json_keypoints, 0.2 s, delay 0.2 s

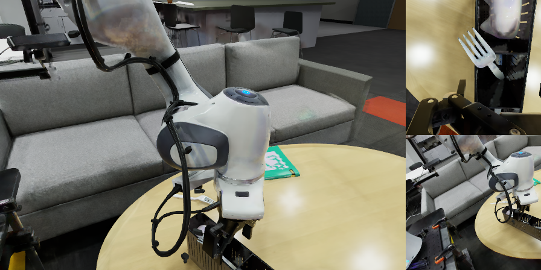R 608 -100 118, -1 0 -100, 95 30 -1, 89. Camera 391 -423 601, 37 80 -48, 91 -42 0
{"arm": {"points": [608.9, -100.0, 238.4, 556.4, -116.0, 118.7, 659.9, -83.3, 118.1]}}

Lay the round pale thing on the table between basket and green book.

{"arm": {"points": [601.9, -88.5, 279.8, 570.3, -103.9, 159.8, 632.1, -70.7, 159.8]}}
